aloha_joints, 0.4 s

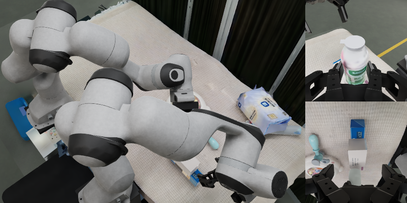R joints -2 -8 -46 -140 16 106 -14, 288 -456 198, -4 57 -82, -100 -6 1, 85. L joints 88 -28 -133 -117 -88 110 83, 290 -322 186, -44 -68 -58, -85 53 2, 40. Camera -90 -624 1197, 33 43 -84, 80 -61 0
[1.540, -0.492, -2.318, -2.042, -1.542, 1.923, 1.447, 0.47, -0.043, -0.132, -0.803, -2.443, 0.287, 1.853, -0.239, 1.00]

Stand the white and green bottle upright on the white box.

[1.559, -0.523, -2.347, -2.014, -1.600, 1.894, 1.479, 0.00, -0.043, -0.132, -0.803, -2.443, 0.287, 1.853, -0.239, 1.00]
